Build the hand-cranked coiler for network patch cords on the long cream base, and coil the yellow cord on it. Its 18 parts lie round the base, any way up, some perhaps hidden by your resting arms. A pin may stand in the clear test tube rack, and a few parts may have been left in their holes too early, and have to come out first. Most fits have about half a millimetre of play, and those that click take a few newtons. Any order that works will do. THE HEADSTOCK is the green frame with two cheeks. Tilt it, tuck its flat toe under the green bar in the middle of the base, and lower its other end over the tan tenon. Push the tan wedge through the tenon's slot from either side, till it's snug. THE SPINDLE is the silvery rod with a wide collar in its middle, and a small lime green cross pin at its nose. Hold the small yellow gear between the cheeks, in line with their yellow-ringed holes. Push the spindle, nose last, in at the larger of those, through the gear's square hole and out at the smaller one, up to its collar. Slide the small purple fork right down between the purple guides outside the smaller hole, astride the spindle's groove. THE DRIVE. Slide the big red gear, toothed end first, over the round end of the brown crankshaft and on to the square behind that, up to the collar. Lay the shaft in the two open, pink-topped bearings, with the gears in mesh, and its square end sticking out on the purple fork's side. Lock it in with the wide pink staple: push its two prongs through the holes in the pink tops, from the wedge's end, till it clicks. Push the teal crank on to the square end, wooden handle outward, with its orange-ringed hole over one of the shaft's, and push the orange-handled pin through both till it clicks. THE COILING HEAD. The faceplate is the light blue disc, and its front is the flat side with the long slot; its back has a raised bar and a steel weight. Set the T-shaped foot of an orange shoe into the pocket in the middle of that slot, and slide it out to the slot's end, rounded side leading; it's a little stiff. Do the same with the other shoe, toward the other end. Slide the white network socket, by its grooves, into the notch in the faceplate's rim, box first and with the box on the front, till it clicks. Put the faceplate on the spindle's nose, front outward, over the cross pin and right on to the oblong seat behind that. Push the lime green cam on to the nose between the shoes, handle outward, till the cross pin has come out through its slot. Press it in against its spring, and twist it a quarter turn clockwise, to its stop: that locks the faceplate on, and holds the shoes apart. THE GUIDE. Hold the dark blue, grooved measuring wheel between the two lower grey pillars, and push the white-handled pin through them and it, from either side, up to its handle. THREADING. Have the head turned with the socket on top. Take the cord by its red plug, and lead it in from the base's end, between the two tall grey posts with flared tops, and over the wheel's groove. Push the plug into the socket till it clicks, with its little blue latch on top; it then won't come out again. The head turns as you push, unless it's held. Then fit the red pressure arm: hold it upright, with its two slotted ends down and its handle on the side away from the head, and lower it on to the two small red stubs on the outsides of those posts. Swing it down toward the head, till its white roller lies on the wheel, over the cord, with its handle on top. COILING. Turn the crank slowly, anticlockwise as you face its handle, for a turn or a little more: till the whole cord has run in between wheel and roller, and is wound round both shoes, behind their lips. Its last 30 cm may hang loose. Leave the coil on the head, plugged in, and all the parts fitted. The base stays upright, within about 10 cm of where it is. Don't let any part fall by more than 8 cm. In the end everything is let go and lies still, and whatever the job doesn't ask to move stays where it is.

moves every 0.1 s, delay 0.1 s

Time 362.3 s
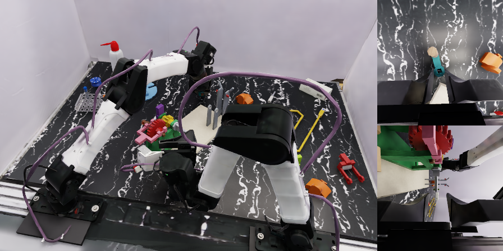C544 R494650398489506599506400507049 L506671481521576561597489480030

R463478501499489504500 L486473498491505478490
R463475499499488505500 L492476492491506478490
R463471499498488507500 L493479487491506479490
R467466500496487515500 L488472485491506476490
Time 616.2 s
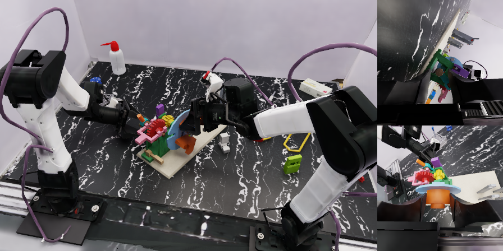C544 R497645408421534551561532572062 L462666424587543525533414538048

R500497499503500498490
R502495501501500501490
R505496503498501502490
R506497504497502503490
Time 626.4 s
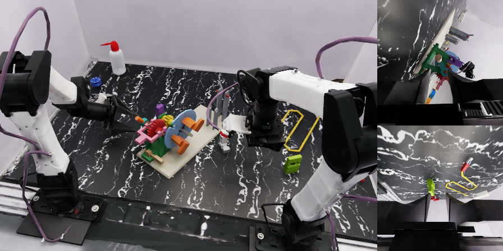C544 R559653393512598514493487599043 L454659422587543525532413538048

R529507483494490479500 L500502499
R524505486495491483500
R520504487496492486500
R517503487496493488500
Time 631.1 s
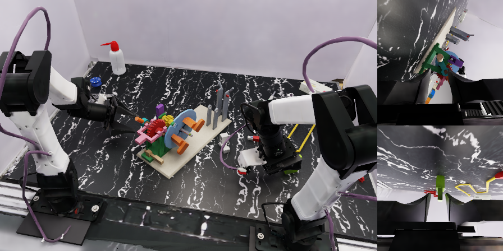C544 R574666386538592508475501597043 L454660421587543525532413539048

R499498502
hold
hold
hold
R500500499499500500460
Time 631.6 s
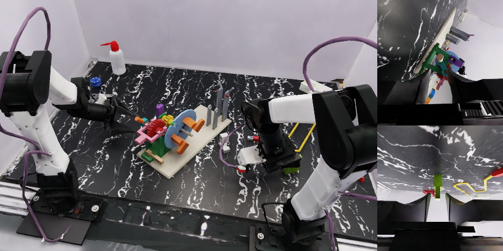C544 R574666387537592510475500597043 L454660421587543525532413539048

R500500499499500500460
R500500499499500500471
R500500498499500500489
R500500498499500500489
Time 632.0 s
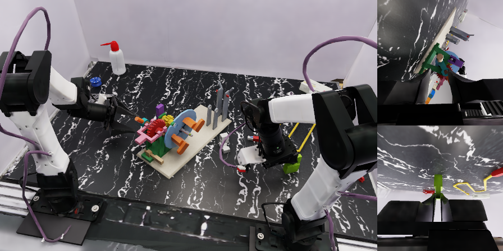C544 R574666387537592510475500597012 L454660421587543525532413539048

R500500498499500500489
hold
hold
hold
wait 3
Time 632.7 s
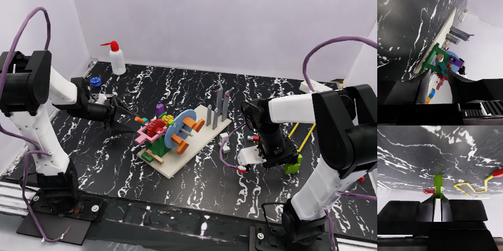C544 R574666387538592509475501597012 L454660421587543525532413539048

hold
R500487496499500501490 L500484498495500501500
R499473492497501501490 L500468495490500500500
R491470496502500505490 L501453495491500502500
R484473500508499510490 L502442497495501504500
R480482500510499512490 L503446494497501505500
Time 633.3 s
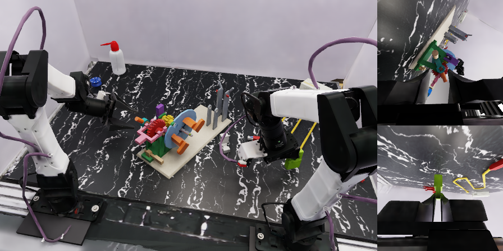C544 R573658388536593511475498597012 L453650422586545523533416543048

R473489501513498515490 L511453492498505511500
R468493504517498517490 L518459489499508517500
R473496504514499515490 L517469490500508515500
R472499504516500517490 L519473491503509518500
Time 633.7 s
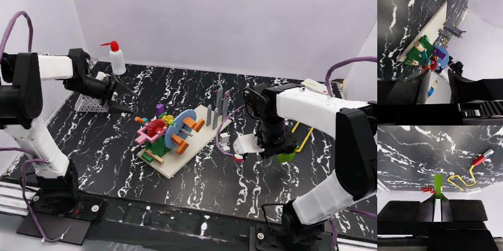C544 R567653388524594524473483595012 L458637423582554519544420540048

R469502505517500518490 L520478491504510520500
R463502505520499521490 L525479495505513524500
R460498506523498523490 L530480496506515526500
R459495508524499525490 L528489496505514527500
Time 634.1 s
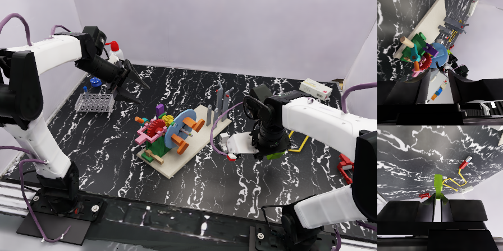C544 R559652387509592538474465590012 L466628423573567514562427529048

R458495510524499525490 L525495493505514528500
R458494511524499525490 L522494488508514527500
R457493512525499526490 L519491485511514526500
R458490511525499527490 L516490481514514525500
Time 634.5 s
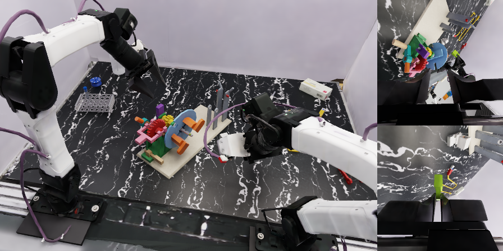C544 R549652388492583556480444580012 L477626422557582509580442513048

R458486512526499528490 L514489481515514524500
R458483513526500528490 L514491481516513523500
R459480514526501528490 L513493482516513523500
R461478513527501529490 L514496483517513522500
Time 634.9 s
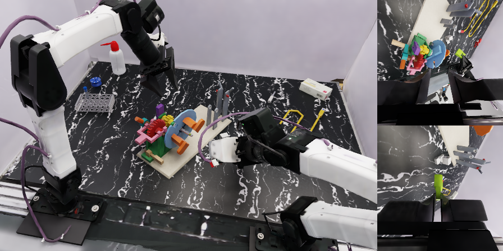C544 R538651388474567569489427567012 L485622416542589514591458493048

R462475513527501530490 L515496484518513521500
R463473511528501531490 L516500486520513519500
R462470509528501532490 L518502487522513518500
R462470507528501533490 L518510486523513516500
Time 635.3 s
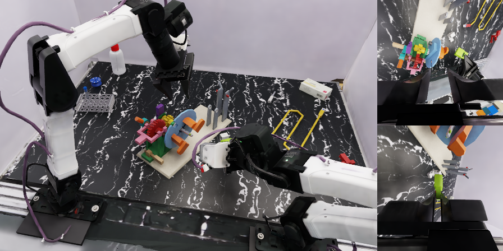C544 R528650388460546579502414551012 L493623409530593523593476473048

R463468506528501534490 L519516485524513514500
R465472506525501533490 L513521483522512512500
R468470505523501533490 L507523483519511511500
R473467504521500532490 L503512489516508507500
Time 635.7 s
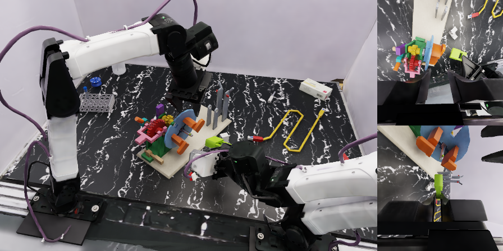C544 R519653389453530583512409539012 L498633400519593532590496457048

R478471503517500527490 L501497497513505501500
R483477501513500522490 L500488503510502498500
R489480500510500517490 L497486504508501498500
R493480499508500514490 L496486503506501498500
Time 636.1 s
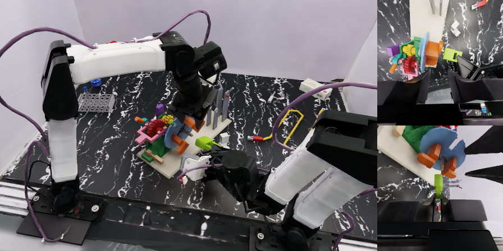C544 R513654390450520584519408534012 L499636399518592536588501453048

R496482499507500512490 L496487501505501499500
R496488499505499509490 L495487500505501499500
R496491498504499507490 L495487500505501499500
R496491498504499507490 L495488500504501499500
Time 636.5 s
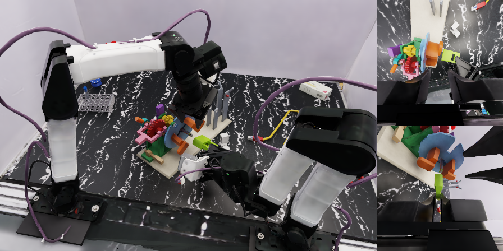C544 R511655390450518585521408532012 L499636399518591537588501453048

R495491498504499507490 L495488499504501499500
R496490498504499507490 L495488499504501499500
R497486499504499508490 L495489499504501499500
R497482499504500509490 L495492500
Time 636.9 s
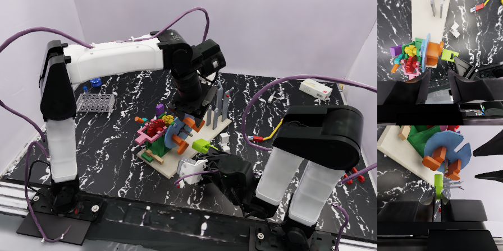C544 R511657390450520584519408533012 L499633399520590539588501453048

R497482499505500509490 L497498499
R497482499505500509490 L499503499
R497482499504499509490 L499505499
R497484500504499508490 L499505499
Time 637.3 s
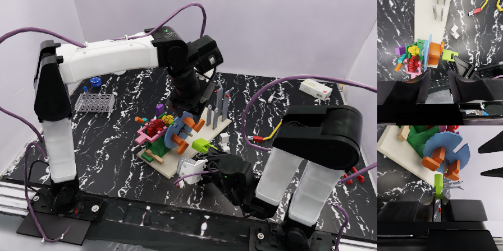C544 R511657390450518585520408532012 L498632399520589541588501452048

R499486500503500507490 L500504500
R499489499503500506490 L500503500
R500493499502500504490 L501502500
R501497499 L501502500
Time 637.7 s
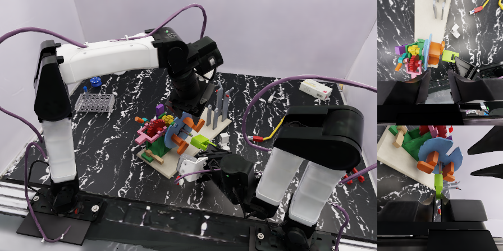C544 R510653390448512585526408529012 L498632399520589540588502452048

R502501499 L501502500
R502503500 L501502500
R501503500 L501502500
R501503500 L501502500
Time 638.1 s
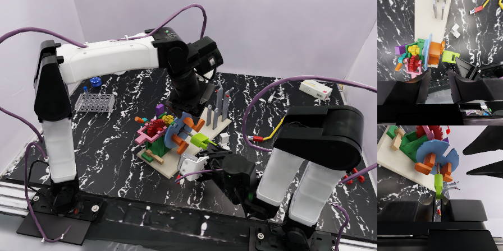C544 R510652390448511585528408529012 L498632399520589540588502452048

R501503500 L501502500
R501503500
R501503500
R500502500
R500502500
R500502500
R501504500498500499490
R501505501
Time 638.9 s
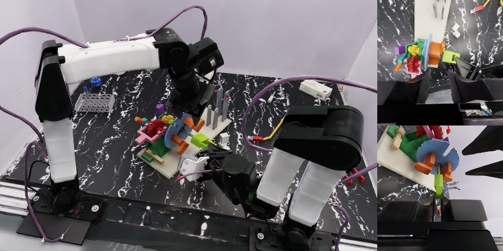C544 R510652390449511585527408529012 L498633399519590540588503452048

R501506501496500500490
R501506501494499502490
R499504500493499503490
R498501501493499505490
